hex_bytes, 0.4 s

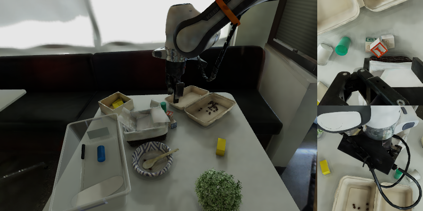R 34 396 617, -9 100 -2, 28 1 -96, 65. Camera 544, -4 57 82, 100 7 0

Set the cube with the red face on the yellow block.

8207C48F48027D17EE3C9
